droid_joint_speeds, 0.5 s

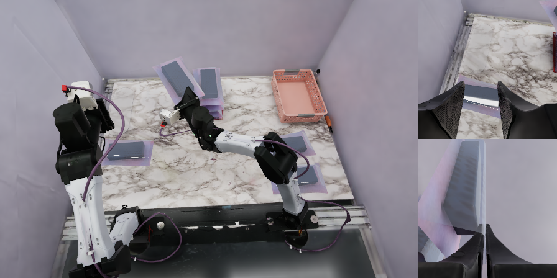R joints 50 121 85 43 22 -94, 460 98 265, 88 47 9, -9 -3 100, 2. L joints 12 54 77 -39 1 0, 285 363 370, 94 18 -30, 18 -98 0, 41. Camera -148 45 959, 49 -3 -87, -4 -100 1

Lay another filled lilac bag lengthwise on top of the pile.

[-0.08, 0.00, 0.02, 0.03, 0.39, -0.05, 1.00, 0.00, 0.00, 0.00, 0.00, 0.00, 0.00, 0.51]
